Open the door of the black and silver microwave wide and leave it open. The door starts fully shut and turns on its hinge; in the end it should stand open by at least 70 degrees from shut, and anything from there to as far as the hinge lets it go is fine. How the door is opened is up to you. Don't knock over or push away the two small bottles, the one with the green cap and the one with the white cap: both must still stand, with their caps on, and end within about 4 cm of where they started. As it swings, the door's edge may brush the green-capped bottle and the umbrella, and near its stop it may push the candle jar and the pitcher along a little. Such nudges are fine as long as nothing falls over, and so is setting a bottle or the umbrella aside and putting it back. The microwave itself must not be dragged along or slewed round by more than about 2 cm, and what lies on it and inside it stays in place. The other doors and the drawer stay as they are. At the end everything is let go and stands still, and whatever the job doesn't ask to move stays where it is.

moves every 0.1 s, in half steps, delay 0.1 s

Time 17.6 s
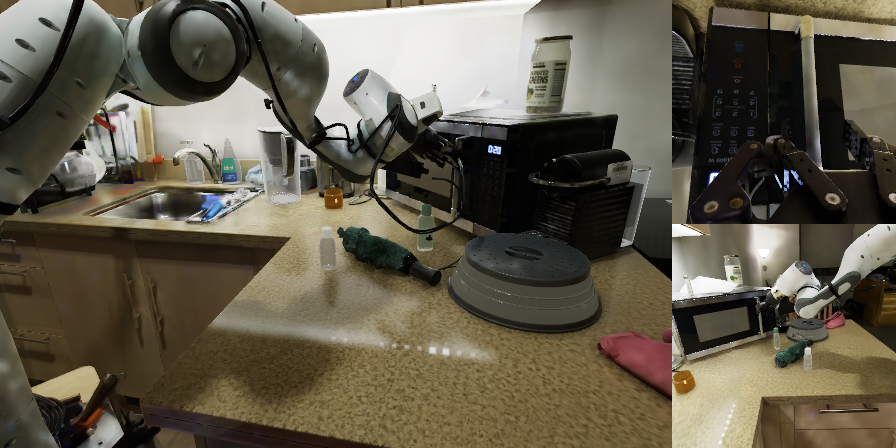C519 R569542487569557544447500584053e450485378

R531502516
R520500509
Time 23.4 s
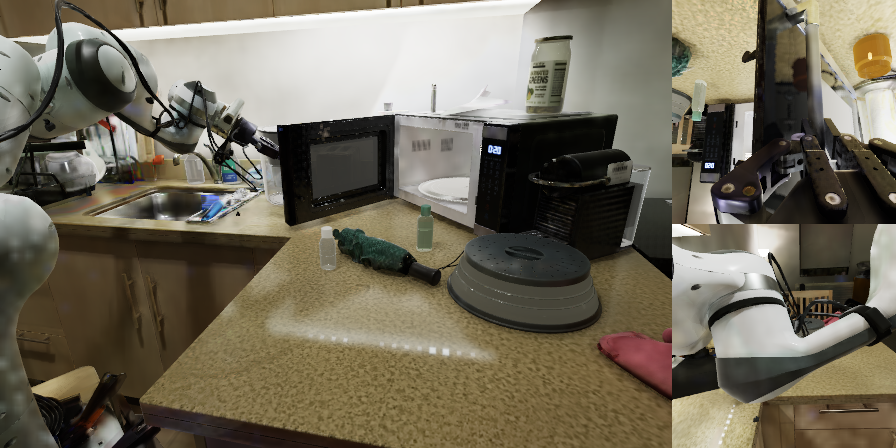C519 R463543529582557507491501600015e395492405

R497498514
R497498511
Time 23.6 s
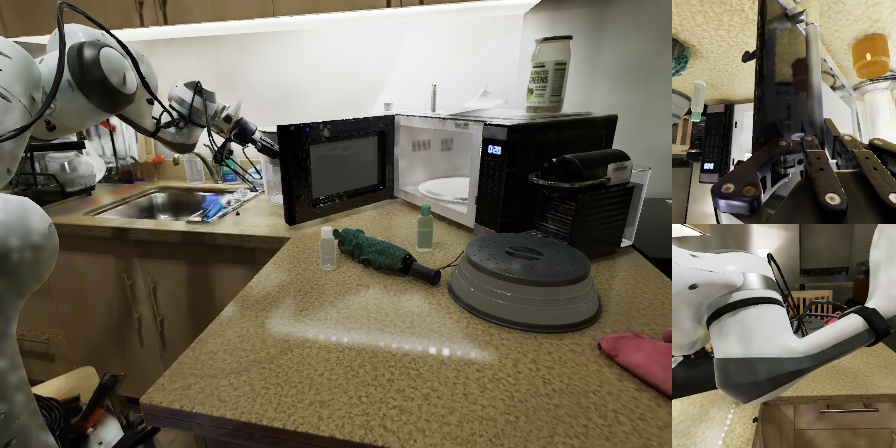C519 R463543529582557507491501600015e395492406

R498498508
R501498506
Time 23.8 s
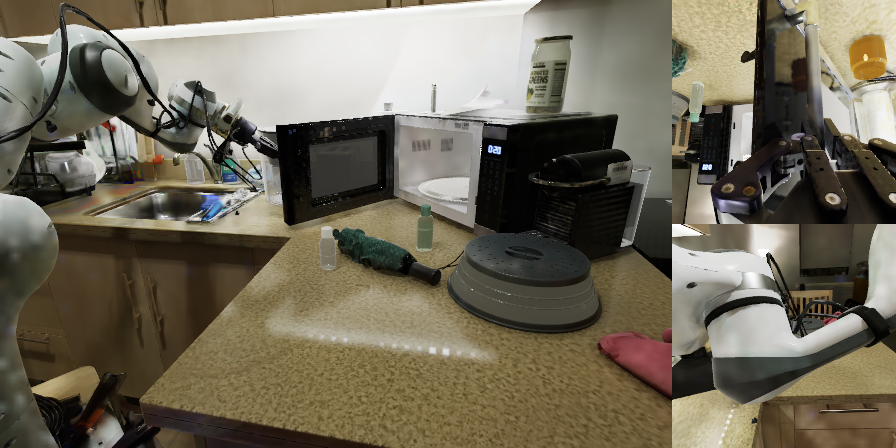C519 R463543530581558508490501600015e396493406

R502498503
hold
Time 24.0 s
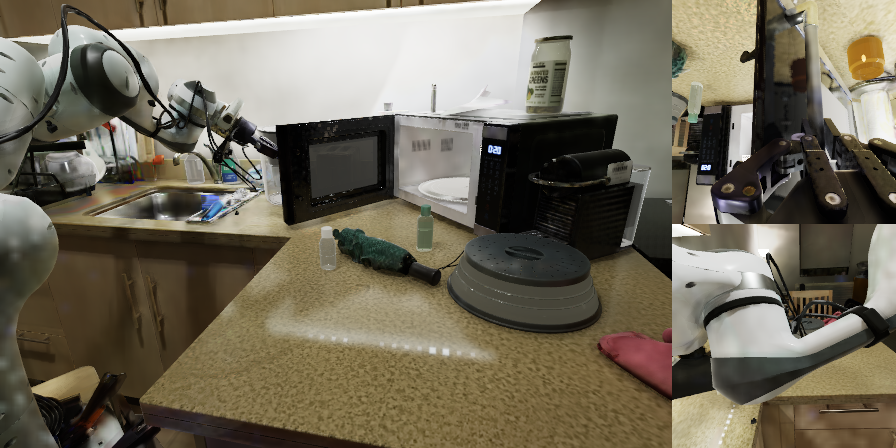C519 R462543530581558508490501599015e396493406

R504498500
R504498500
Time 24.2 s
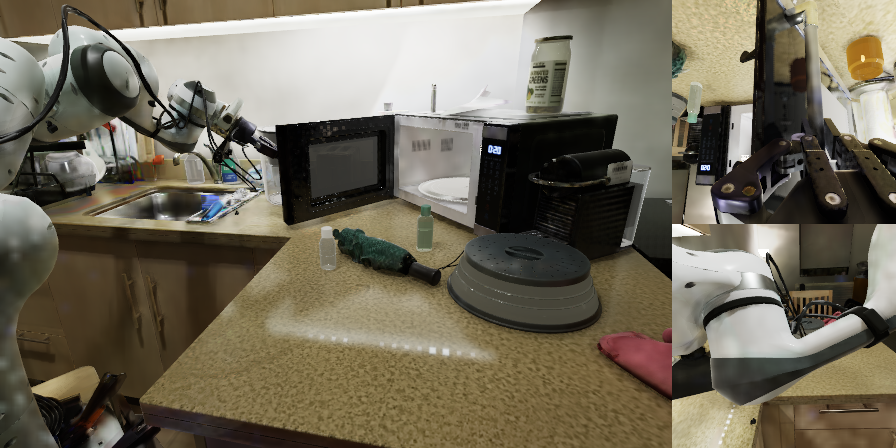C519 R462543531581558508490501599015e396493406

R504498500
R504498500
R504498500
R504498500
R504498500
R503498501501500497516
R502498499501500497516
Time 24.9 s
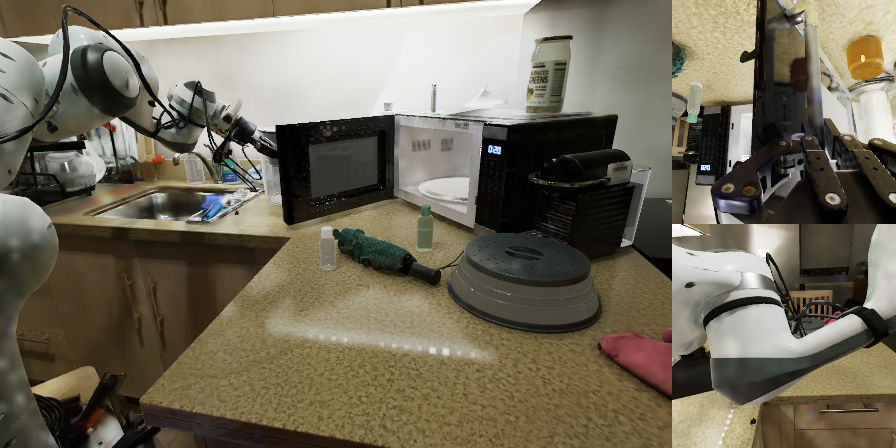C519 R462543531581558508490501599015e396493406

R502498499501500497516
R499498498499500498508
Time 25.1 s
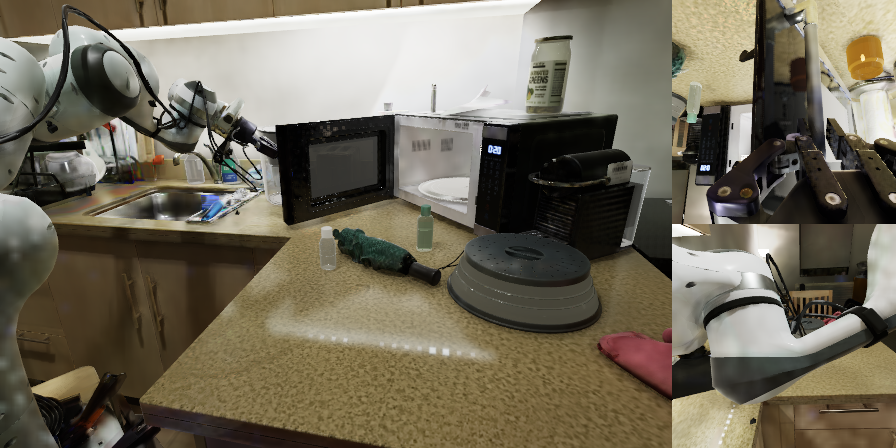C519 R463543531581558508490500599027e396493406

R489498497
R480498498
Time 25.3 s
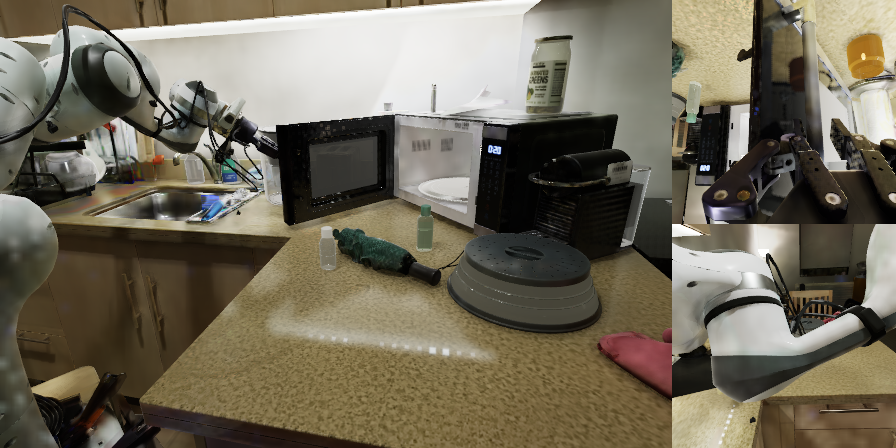C519 R463543531581558508490500599031e396493406

R465494496
R452492494
R434488488
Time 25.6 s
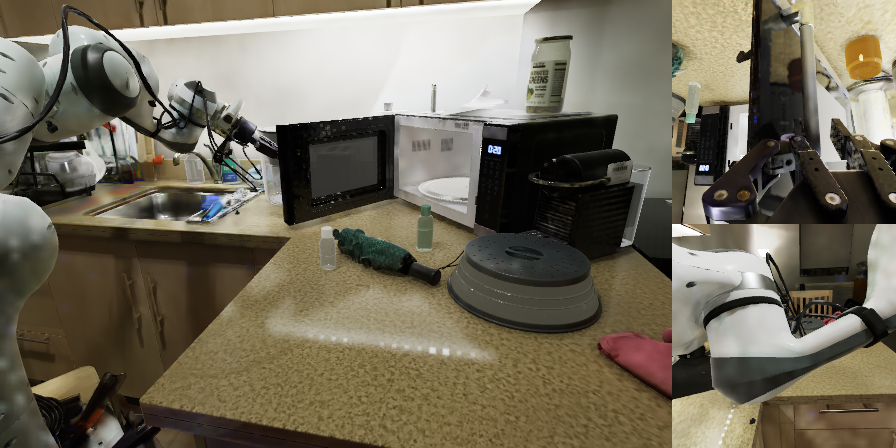C519 R462543531581558509489500599031e395493406

R424484483
R431482479
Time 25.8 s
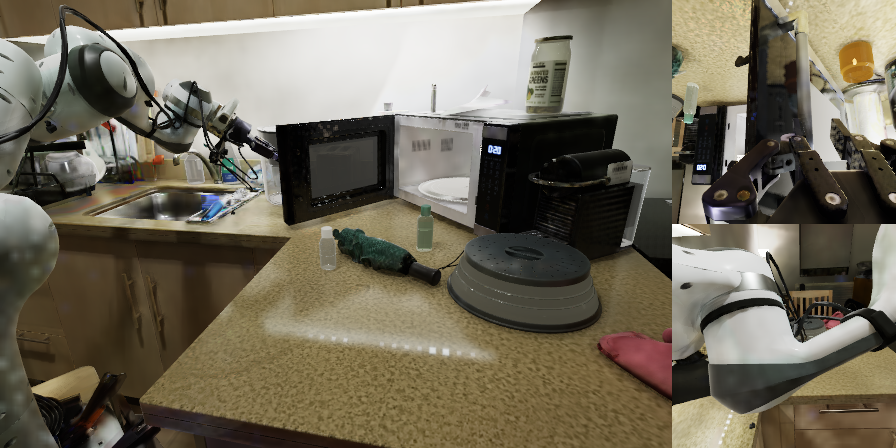C519 R458542532581558510487501599031e394493406

R443482476502506499500
R464484475502508499500
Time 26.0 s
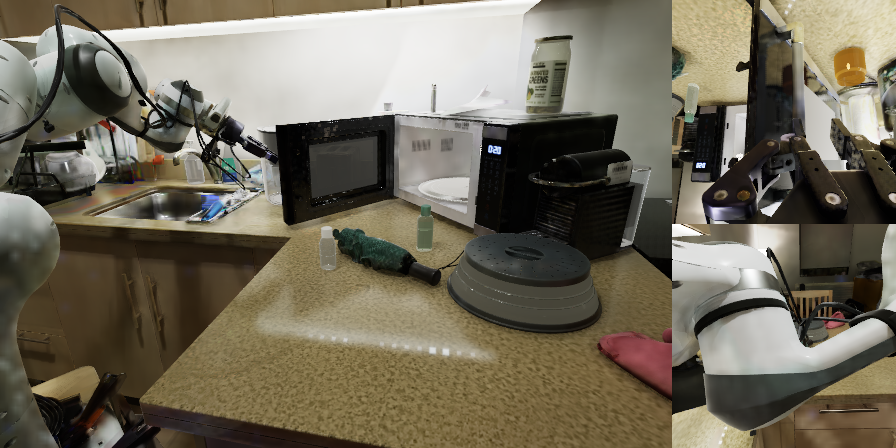C519 R453542532581558510486501599031e392493406

R482490474502508499500
R492494475502508499500
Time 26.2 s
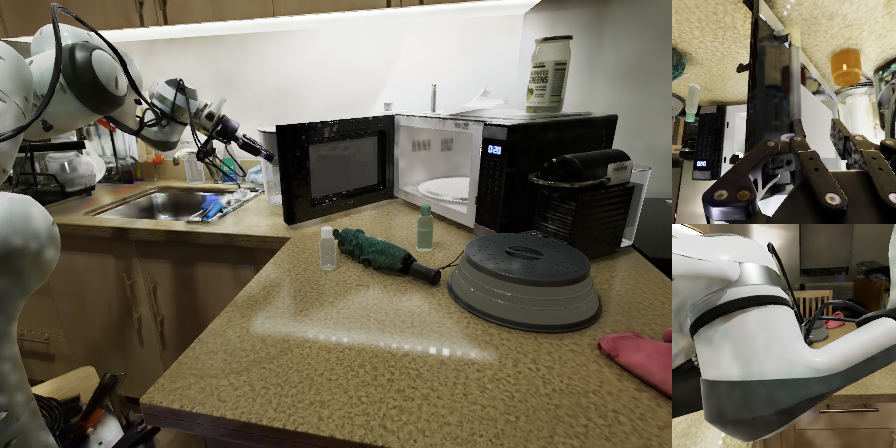C519 R450541532581557511486501599031e391493405

R492496475502508499500
R492496475501508502500
